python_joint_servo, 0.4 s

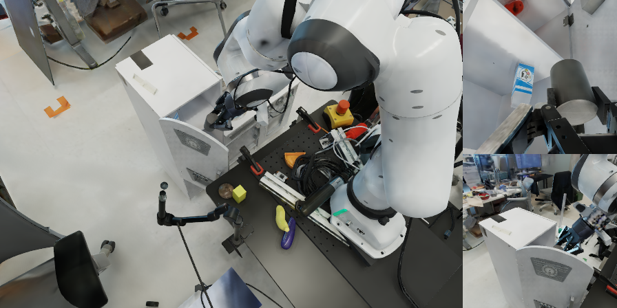R joints 40 28 -23 -136 121 149 -151, 498 167 398, 39 45 -81, -82 56 -8, 43. Camera -15 457 1281, 37 -27 -89, -58 -82 0
arm.servo_j([0.693, 0.481, -0.393, -2.379, 2.118, 2.595, -2.642])
arm.gripper.move(0.043)

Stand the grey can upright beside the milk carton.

arm.servo_j([0.749, 0.715, -0.390, -2.155, 2.356, 2.684, -2.493])
arm.gripper.move(0.003)
